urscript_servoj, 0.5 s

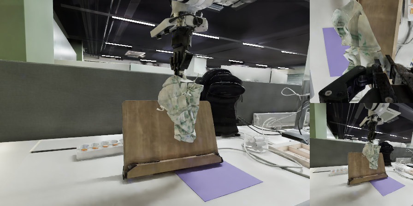R joints 8 1 -6 -118 1 120 92, 555 17 346, 1 1 -100, 100 -2 1, 15. Camera 50 318 309, 92 -38 -11, -38 -92 5
servoj([0.1364, 0.0188, -0.1100, -2.0594, 0.0166, 2.0954, 1.6026])
rq_move(211)

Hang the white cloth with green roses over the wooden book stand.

servoj([0.1198, 0.2916, -0.1123, -1.7222, 0.0448, 2.0160, 1.5831])
rq_move(255)
